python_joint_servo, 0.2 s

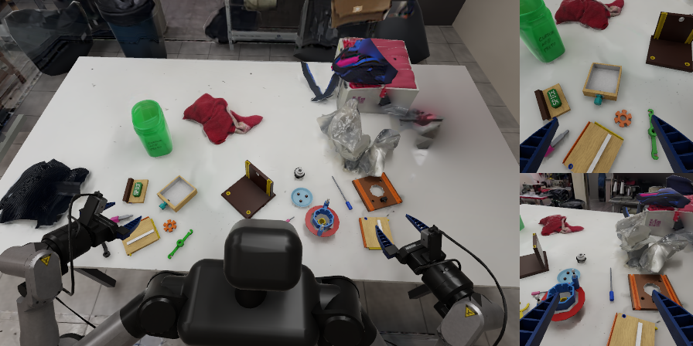R joints 34 -38 -85 -125 53 -77 55, 240 -412 239, 89 37 -26, 38 -92 -1, 102. L joints 46 57 92 -124 -56 -80 -65, 243 408 232, 75 -33 -57, -41 -91 0, 102. Camera -130 -32 1051, 55 3 -83, 5 -100 0
right.servo_j([0.590, -0.672, -1.488, -2.185, 0.933, -1.343, 0.955])
right.gripper.move(0.102)
left.servo_j([0.811, 0.999, 1.602, -2.158, -0.969, -1.393, -1.129])
left.gripper.move(0.102)

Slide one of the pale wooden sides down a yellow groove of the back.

left.servo_j([0.815, 1.011, 1.593, -2.150, -0.975, -1.406, -1.109])
left.gripper.move(0.063)
